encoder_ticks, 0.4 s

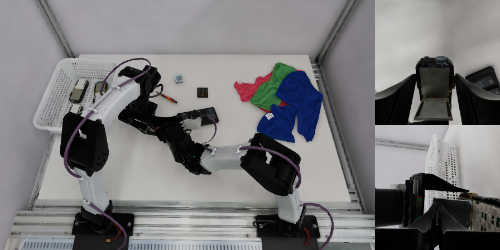R joints 62 113 62 40 39 85, 327 142 158, 91 38 -16, -6 -26 -96, 0. L joints -22 110 94 -77 -13 -94, 329 178 113, 5 22 -97, 95 -32 -2, 55. Camera -171 11 964, 50 2 -86, 1 -100 -1
2748,3336,2753,2498,2487,3014,0,1794,3295,3113,1175,1895,984,55

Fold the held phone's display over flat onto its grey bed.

2765,3412,2792,2462,2541,3012,0,1798,3294,3111,1179,1874,981,40
